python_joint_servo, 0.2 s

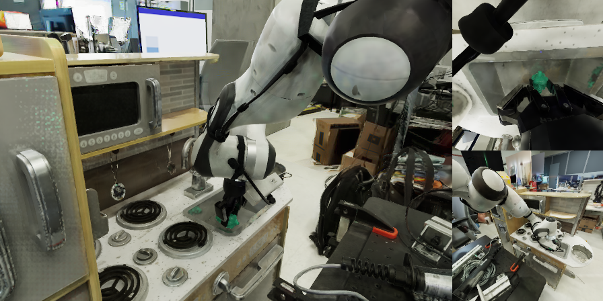R joints 11 85 -29 -72 63 153 -48, 681 -178 35, 18 -6 -98, -2 100 -6, 37. Camera 235 408 533, 58 -73 -36, -77 -64 4
arm.servo_j([0.190, 1.479, -0.514, -1.252, 1.094, 2.669, -0.830])
arm.gripper.move(0.037)

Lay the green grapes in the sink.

arm.servo_j([0.176, 1.502, -0.510, -1.214, 1.101, 2.677, -0.814])
arm.gripper.move(0.000)
